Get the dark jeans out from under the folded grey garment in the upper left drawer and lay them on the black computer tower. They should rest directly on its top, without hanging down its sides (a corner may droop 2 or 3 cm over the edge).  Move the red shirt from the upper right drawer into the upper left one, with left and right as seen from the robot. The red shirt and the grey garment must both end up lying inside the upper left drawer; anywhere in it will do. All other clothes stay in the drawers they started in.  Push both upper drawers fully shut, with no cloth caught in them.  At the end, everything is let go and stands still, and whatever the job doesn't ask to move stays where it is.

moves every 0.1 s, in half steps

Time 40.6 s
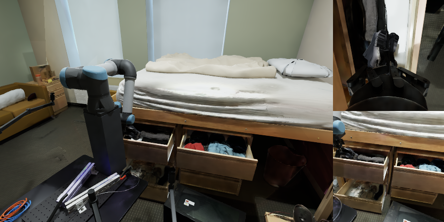C525 R407710594507596528476529407004

hold
hold
hold
hold
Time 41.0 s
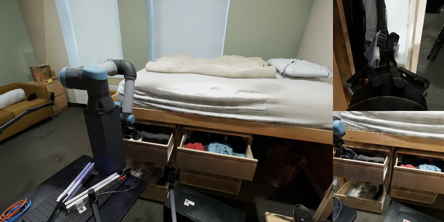C525 R407710594507596528476529407004

hold
hold
hold
hold
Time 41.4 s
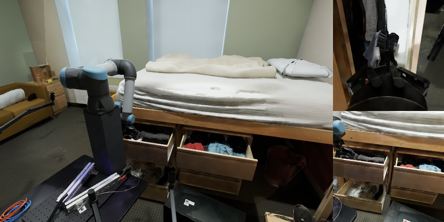C525 R407710594507596528476529407004

hold
hold
hold
hold
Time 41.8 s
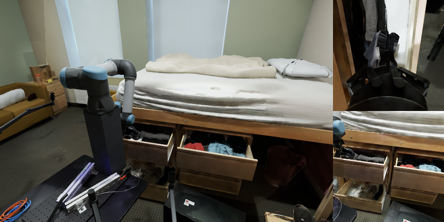C525 R407710594507596528476529407004

hold
hold
hold
hold
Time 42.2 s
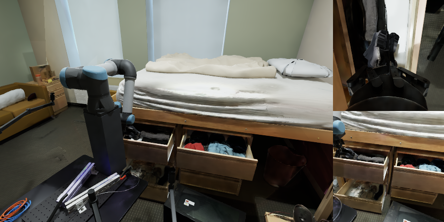C525 R407710594507596528476529407004

hold
R503470490
R506438478497500501496
R511394468495498502496
R518372464492498503496
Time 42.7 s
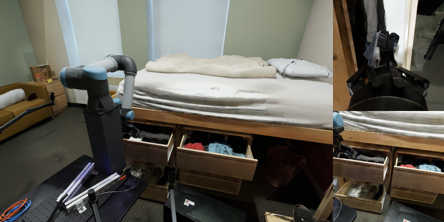C525 R407698589506596526476526406005

R528356456492500503496
R539358448493502501495
R570374434495504502495
R596392422495504502495
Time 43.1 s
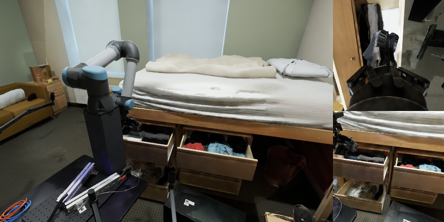C525 R416675578505598521475521406005

R626430411496506503495
R642454407498506499495
R655478402498508499495
R656482401498508499495
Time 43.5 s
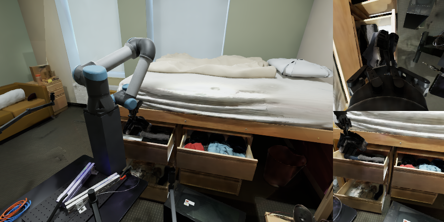C525 R441667562506598519471520406005

R655486398497508501495
R652486399499508502495
R653490397499508502495
R653492397500508500495
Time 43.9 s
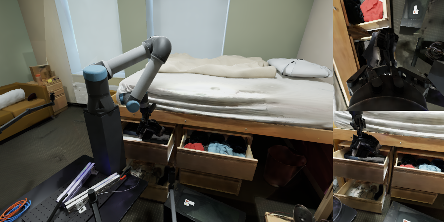C525 R468665543506598518466519408005

R651500392498506499495
R650504391499506497496
R648514385
R646518385503504499496
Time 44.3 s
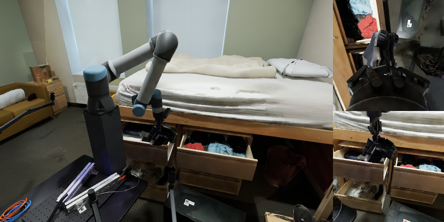C525 R494667524507598517463518409004

R643528381
R640534379503500499496
R633544376504498497496
R624552374
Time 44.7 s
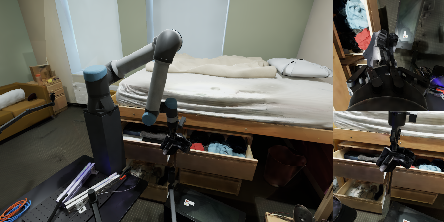C525 R518674502507598519463520409004

R618562373505498498496
R614568373505496498496
R608578375505494498496
R605584378505494498496
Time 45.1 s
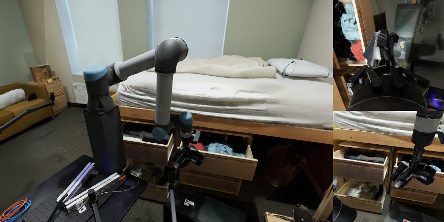C525 R539686480508597522466523409004

R594600390
R587612400504498500496
R568634426503498499496
R555646442
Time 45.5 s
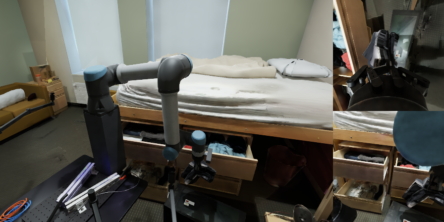C525 R554707464509597524468526409004

R533658469
R520660481
R511652487
R511642483
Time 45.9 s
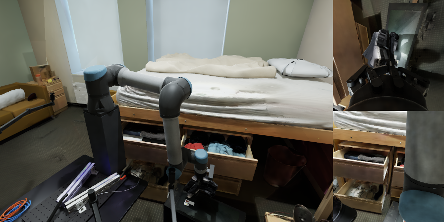C525 R559735460509597524468526409004

R508624475
R504614469
R501588453
R497572443
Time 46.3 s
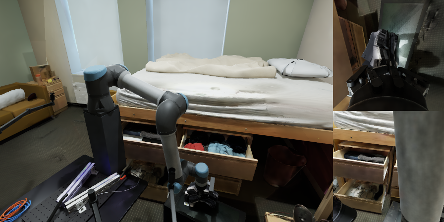C525 R560753454509597524468526409004

R496554436
R499550435
R499546444
R499546453
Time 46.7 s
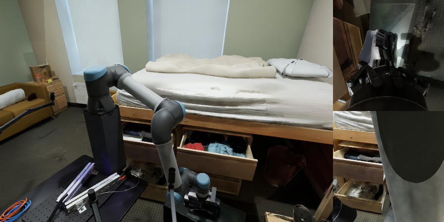C525 R561762443509597524468526409004

R498544468
R499542475
R499540479
R498538481
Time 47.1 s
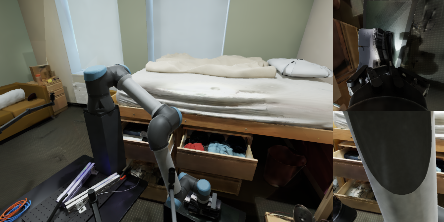C525 R561769439509597524468526409004

R497524487
R495512491
R496502496
R497502496
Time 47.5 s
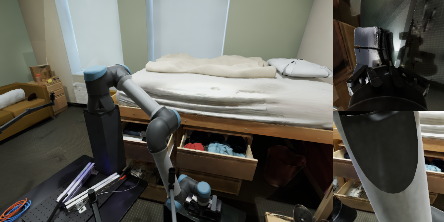C525 R561771438509597524468526409004

R497500496
R497500496
hold
hold
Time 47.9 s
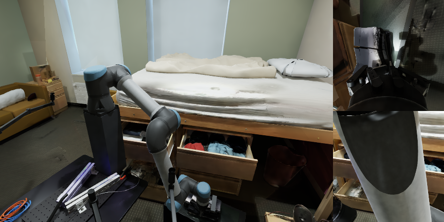C525 R561771438509597524468526409004

hold
R498498495500500500517
R497498492500500500517
R496496489500500500538
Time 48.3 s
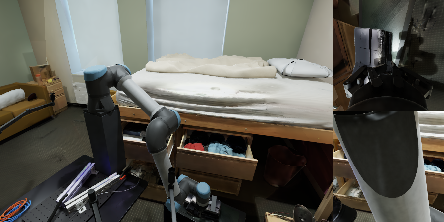C525 R560772438508597525468526409018

R499494488500500500526
R496468485497500501530
R495444482494500504519
R493410479488500505518
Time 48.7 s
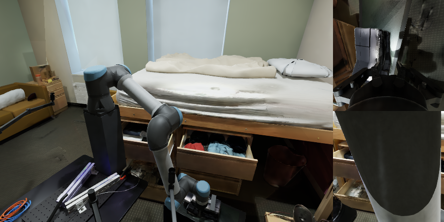C525 R558766435506597523467523408051

R495398479487502505511
R494380513489510504516
R498372546492518503507
R499370593495526502508
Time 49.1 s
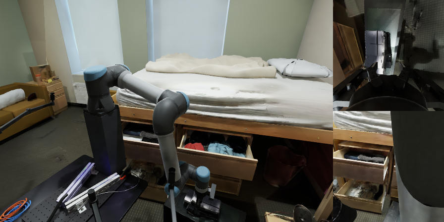C525 R556749437504598517462517409068

R503374617496532500500
R504378636498536499500
R504380636499536497500
R505386639499536497500
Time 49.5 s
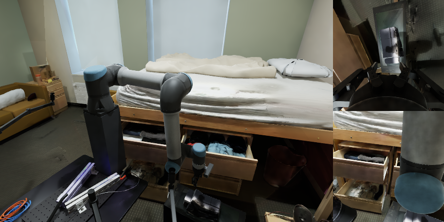C525 R555725462508599514442516420070

R508392642499536497500
R513404649501536498500
R515412655501536498500
R520430659499536497500
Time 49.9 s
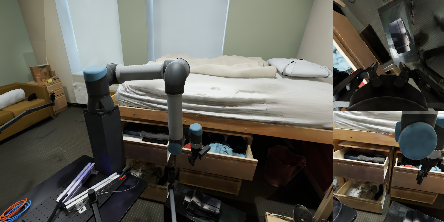C525 R556709489511599512425516436070

R522440663499536497500
R528460665499536497500
R531470664501536498500
R537486665501534498500
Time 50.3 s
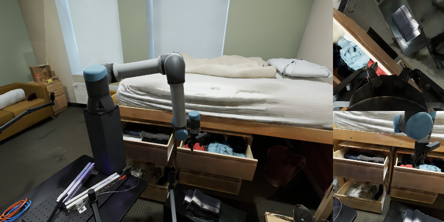C525 R560703518514599508413516454069

R539492666501534498500
R538514659499534497500
R531534649498534499500
R524568623500532500500
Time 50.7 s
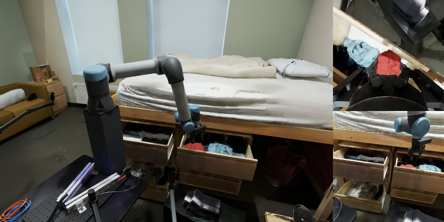C525 R567705545517598505405517473069

R519588603500530500500
R512602575500526500500
R508600562500524500500
R503564535500514500500
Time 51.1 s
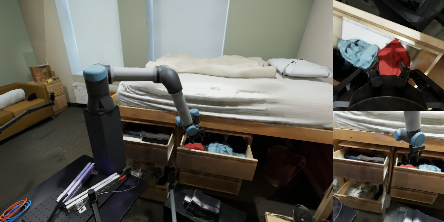C525 R570721558518598502402518489069

R497532516500506500500
R495504502
R494504504
R494504504
R495504502
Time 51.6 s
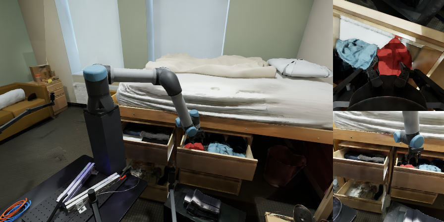C525 R570723559518598502402518490069

R497502501
R497502501
hold
R499520502
R500538500500496500500
R502558501501494503500
